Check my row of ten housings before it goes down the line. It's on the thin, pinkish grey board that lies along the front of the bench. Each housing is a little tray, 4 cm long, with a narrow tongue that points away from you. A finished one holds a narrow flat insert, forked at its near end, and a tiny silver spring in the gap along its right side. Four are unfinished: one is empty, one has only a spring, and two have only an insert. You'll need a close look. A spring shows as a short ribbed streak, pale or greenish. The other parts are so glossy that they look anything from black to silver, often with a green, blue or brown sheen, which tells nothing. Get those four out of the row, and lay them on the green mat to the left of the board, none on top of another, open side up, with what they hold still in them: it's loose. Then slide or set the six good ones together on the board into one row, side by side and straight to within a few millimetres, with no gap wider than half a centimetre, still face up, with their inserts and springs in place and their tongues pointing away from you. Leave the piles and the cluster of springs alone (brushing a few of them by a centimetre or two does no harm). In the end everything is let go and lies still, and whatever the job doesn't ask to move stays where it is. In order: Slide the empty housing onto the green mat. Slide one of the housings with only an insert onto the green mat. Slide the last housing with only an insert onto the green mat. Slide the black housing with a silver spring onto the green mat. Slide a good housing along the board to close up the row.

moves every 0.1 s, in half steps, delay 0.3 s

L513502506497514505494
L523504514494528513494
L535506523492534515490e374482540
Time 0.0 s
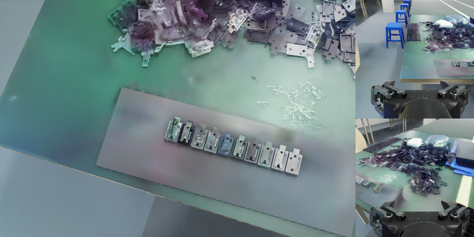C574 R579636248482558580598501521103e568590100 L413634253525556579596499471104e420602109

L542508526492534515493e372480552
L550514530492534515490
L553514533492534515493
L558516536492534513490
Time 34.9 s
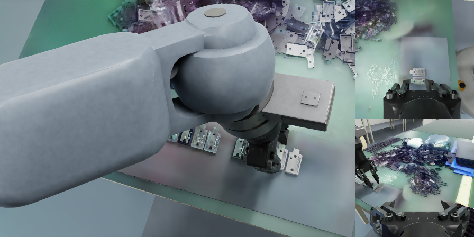C574 R579636248482558580598501521103e568590100 L523672285530595492474500404037e421577255

hold
L497500490
L493500479
L488500457
L482502438
L461502451
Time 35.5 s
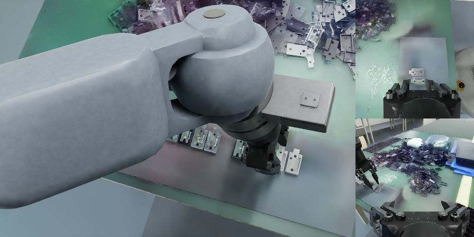C574 R579636248482558580598501521103e568590100 L522672284530595492474500404037e420576254

L435502481
L430500499
L434502504
L435502514e457468491
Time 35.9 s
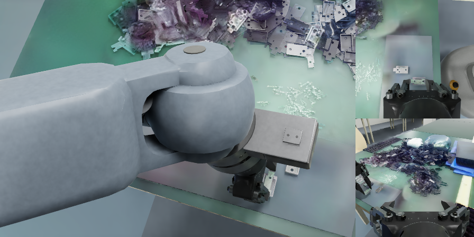C574 R579636248482558580598501521103e568590100 L516671275530595491474499403037e412573253

L430502523e457464491
L451502518
L452502515
L442502515
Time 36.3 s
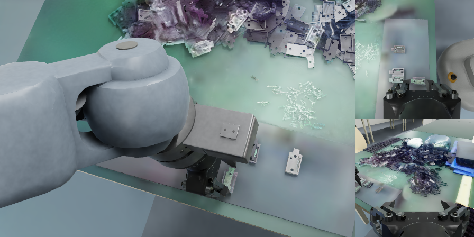C574 R579636248482558580598501521103e568590100 L502672277531595491474499404037e402569250

L424504526
L451504518
L451504518
L441502519
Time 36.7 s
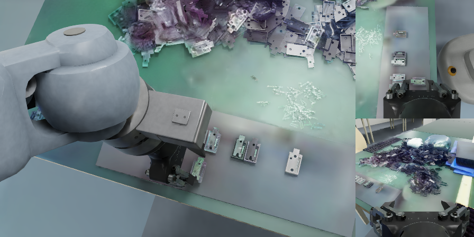C574 R579636248482558580598501521103e568590100 L491671281531595491473500404037e395565248

L423504527
L449502518
L450502516
L441502519
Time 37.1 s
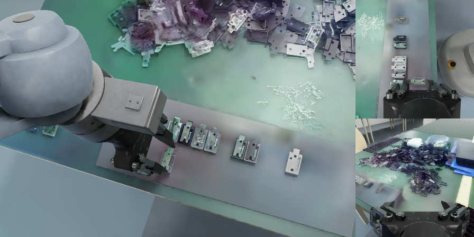C574 R579636248482558580598501521103e568590100 L480671284531595491473500404037e389563245

L423506527
L447504519
L449504516
L441502519
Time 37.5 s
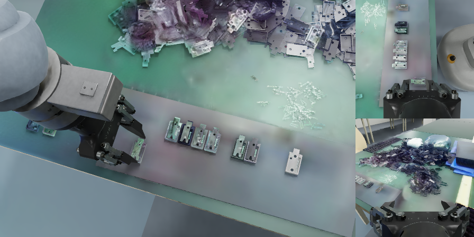C574 R579636248482558580598501521103e568590100 L469671288531595491473500404037e384561241

L424504526
L447504519
L456506514e487508487
L459506511e489510487
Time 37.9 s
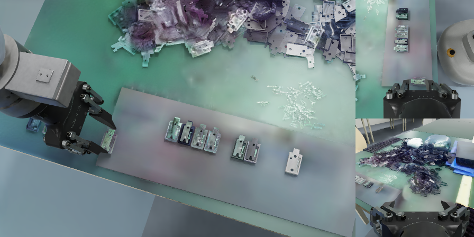C574 R579636248482558580598501521103e568590100 L458671292531595491473500404037e381560239

L462508512
L470506510
L475506508
L477506505
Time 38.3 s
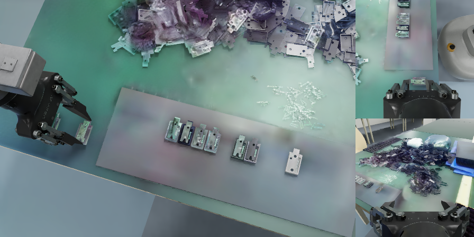C574 R579636248482558580598501521103e568590100 L449672295530595491473500404037e378560236

L486506502
L490510501
L491512499
L491516499
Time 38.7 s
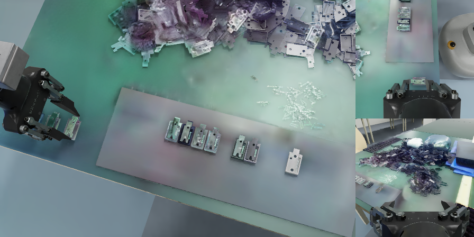C574 R579636248482558580598501521103e568590100 L445672297531595492474500404037e378560235

L494516500
L492516501
L496512499500502500518
L499508498500502500518
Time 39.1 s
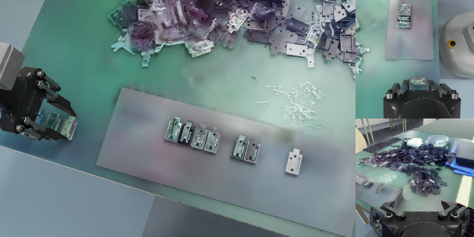C574 R579636248482558580598501521103e568590100 L443673297531595492474500403037e378561235

L501506497500500500514
L501506497
L499506498
L499506498
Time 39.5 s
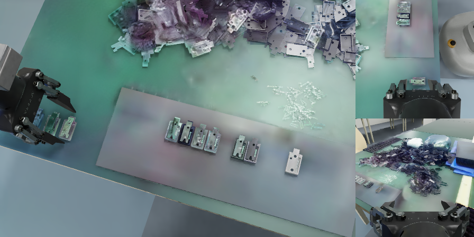C574 R579636248482558580598501521103e568590100 L443674297531595492474500404051e378561235

hold
hold
hold
hold
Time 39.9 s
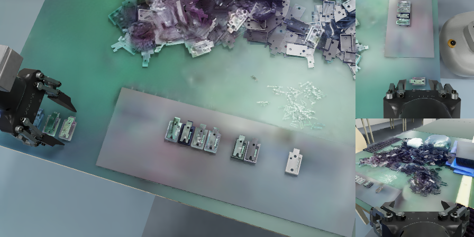C574 R579636248482558580598501521103e568590100 L443675297531595492474500403054e378561235

hold
L500490500
L501478502
L522470497
L544466494
L568476489
L579484490
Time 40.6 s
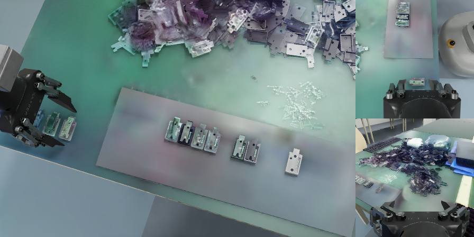C574 R579636248482558580598501521103e568590100 L443673297530595491474500404054e378561236

L576492488
L574494489e522522516
L574494489e524526515
L577496484
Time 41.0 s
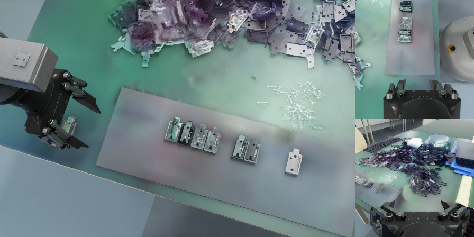C574 R579636248482558580598501521103e568590100 L455670295530595491474500403054e380561238

L577496486
L576496488
L575496486
L575496486
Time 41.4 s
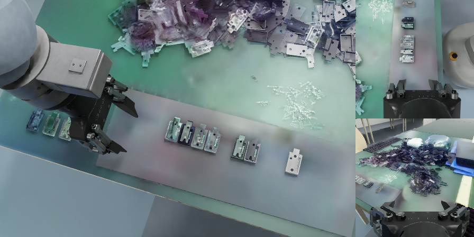C574 R579636248482558580598501521103e568590100 L470670293530595492474500403054e386564242

L575496486
L575494486
L576494488
L576496488
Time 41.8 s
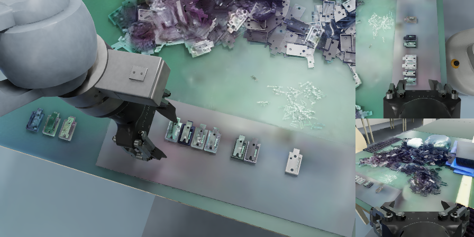C574 R579636248482558580598501521103e568590100 L484669290530595492474500404054e394567247

L574496489
L572496489
L572496489
L572498489
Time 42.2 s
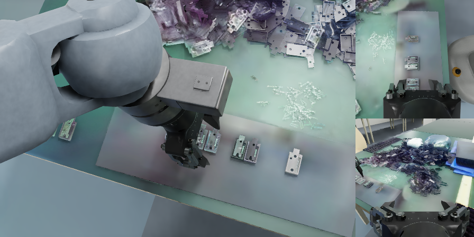C574 R579636248482558580598501521103e568590100 L500669287530595492473500404054e403569251

L542498495
L537498497
L539500498
L548498493
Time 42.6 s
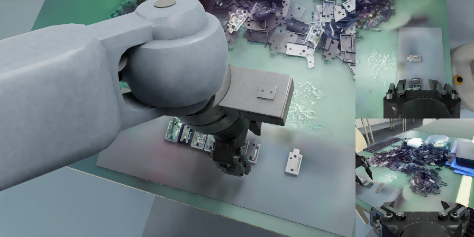C574 R579636248482558580598501521103e568590100 L514669285530595491473500404054e413571254

L536498495
L527498500
L524498496e522484510
L516502499e518482509
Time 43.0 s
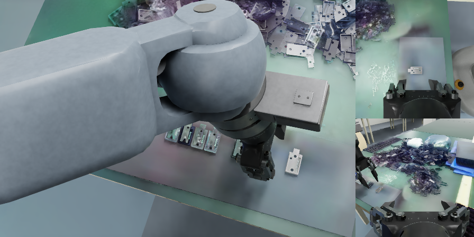C574 R579636248482558580598501521103e568590100 L521669284530595491473500404054e419573256

L508504504
L507506502
L510506499
L510508499
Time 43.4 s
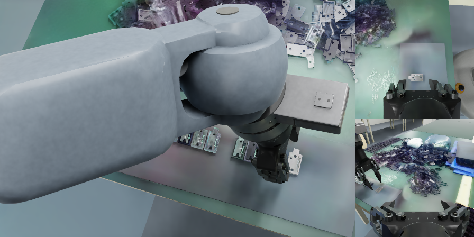C574 R579636248482558580598501521103e568590100 L526670283531595491473500404054e423571257

L510508497e514486506
L504504499e511480507
L497498505
L500496506
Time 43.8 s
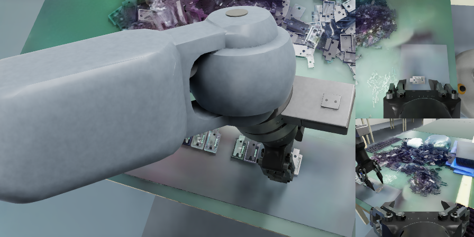C574 R579636248482558580598501521103e568590100 L528671283531595491474500404054e425572257

hold
hold
hold
L501504502
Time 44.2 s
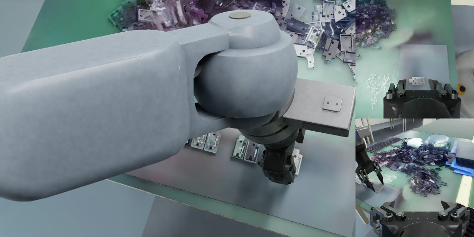C574 R579636248482558580598501521103e568590100 L528672283531595491474500404054e426570258

L501510502
L500514500
L499518498
L496516499e508492504
L494514500e506486504
L493506504501500502489
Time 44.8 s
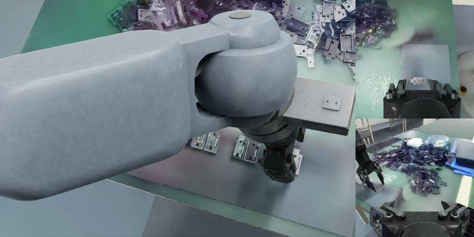C574 R579636248482558580598501521103e568590100 L528673283531595492474500404054e426570258

L496504501501500502489
L496504501501500502481
L496504501501500502487
L496502501501500502491
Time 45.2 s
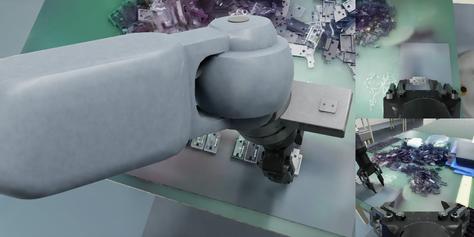C574 R579636248482558580598501521103e568590100 L528674283531595491474500404049e427569258

L498502501e506482504
L498496501e506478506
L500492500
L500486500500500500506
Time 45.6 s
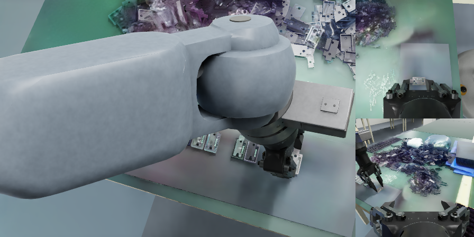C574 R579636248482558580598501521103e568590100 L528674283531595491474500404037e428568258

L503480497
L501484497
L502490499e501486502
L502494499e501488502
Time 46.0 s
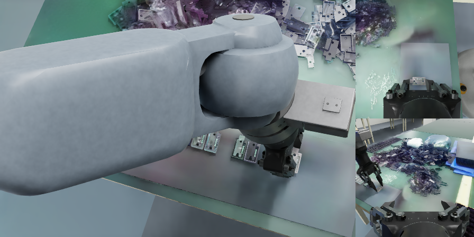C574 R579636248482558580598501521103e568590100 L528673283530595492474500404037e428565259

hold
L503498497
L503498497
L504498499
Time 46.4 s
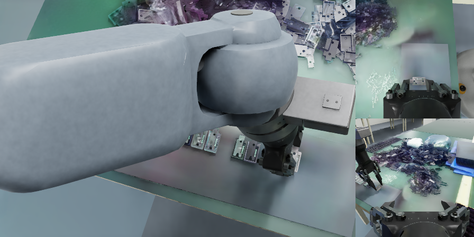C574 R579636248482558580598501521103e568590100 L527672284530595492474500403037e428563260

hold
hold
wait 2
L497498490
L493500479
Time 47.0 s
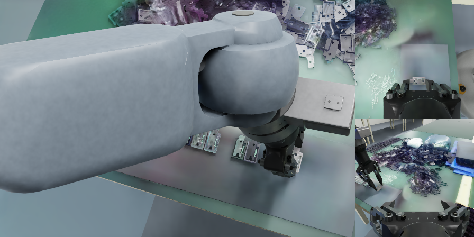C574 R579636248482558580598501521103e568590100 L528672283530595492474500404037e428563259

L485500459
L481500441
L459500452
L438502471e446472494
L431502493e450462495
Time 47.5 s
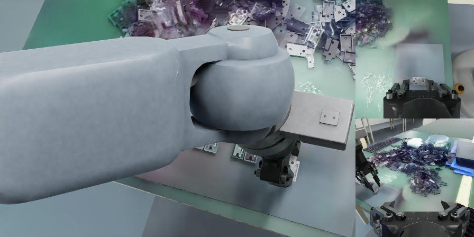C574 R579636248482558580598501521103e568590100 L526672279530595492474500403037e424563259

L431500507
L433500515
L425502522
L450502516
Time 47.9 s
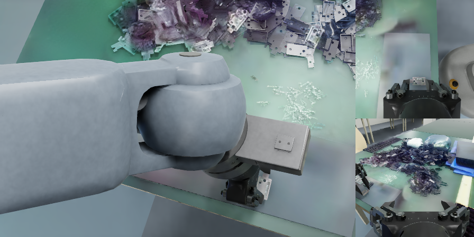C574 R579636248482558580598501521103e568590100 L515672274531595491474500404037e415559257

L450502516e477472495
L440500517e472468492
L421500529
L449502518
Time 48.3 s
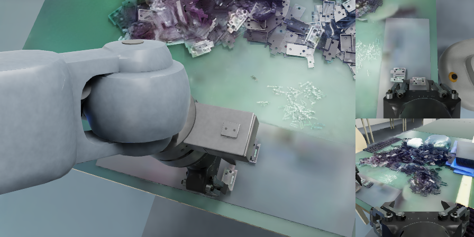C574 R579636248482558580598501521103e568590100 L504672277531595491473500404037e407556255

L450502516
L439500520
L421502528
L447502519
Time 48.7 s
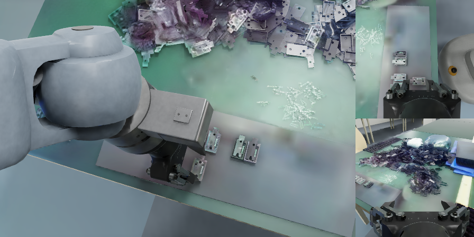C574 R579636248482558580598501521103e568590100 L493672281531595491473500404037e401551253

L449502518
L439500520
L421502528
L447502519
